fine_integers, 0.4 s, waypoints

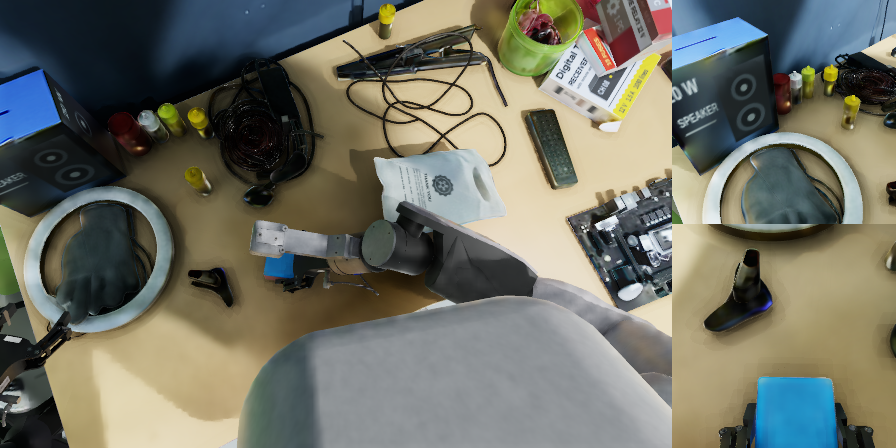R 287 90 30, 22 58 -78, 94 -34 1, 59. L 258 432 159, 76 -29 -59, -38 -92 -4, 70. Camera 110 44 832, 27 -6 -96, -22 -98 0
28670,8979,3028,-21732,-15302,-7658,5930,25846,43166,15939,26218,-5446,13518,7040

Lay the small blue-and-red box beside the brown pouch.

28703,8968,2193,-21808,-15346,-7577,7036,25846,43166,15939,26218,-5446,13518,7040
